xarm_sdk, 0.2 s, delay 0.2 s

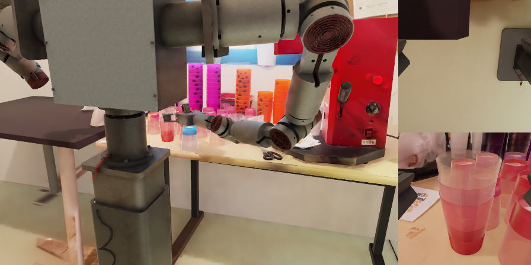R 463 109 137, 64 76 -12, 76 -65 0, 81. L 308 471 184, -3 1 -100, 0 -100 -1, 82. Camera -682 -428 456, 89 33 -30, 34 -94 -1
right.set_servo_cartesian([462.6, 108.9, 137.0, -177.7, -83.3, 47.4])
right.set_gripper_position(834)
left.set_servo_cartesian([307.6, 470.7, 184.0, -179.4, 1.9, 0.3])
left.set_gripper_position(844)

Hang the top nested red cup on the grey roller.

right.set_servo_cartesian([464.1, 114.5, 141.1, -177.7, -83.8, 47.6])
right.set_gripper_position(849)
left.set_servo_cartesian([307.5, 470.5, 183.8, -179.4, 1.9, 0.3])
